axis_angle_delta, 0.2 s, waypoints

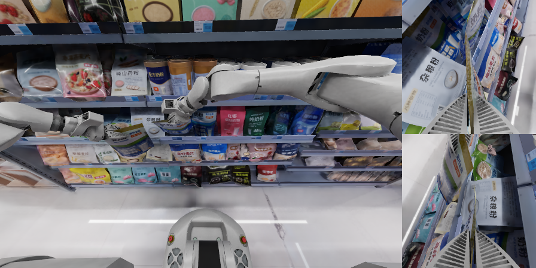R 573 212 255, 43 60 -67, 77 14 62, 6. L 525 452 201, 55 -45 -70, -83 -36 -42, 7. Base. Camera 56 23 618, 75 2 -66, 1 -100 -2

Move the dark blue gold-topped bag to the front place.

right position: 1.1 0.0 -0.1; gripper: 0.0
left position: 0.0 0.0 0.0; rotation: 0.02 -0.53 0.85 0.1; gripper: 0.0
base: 0.0 0.0 0.0
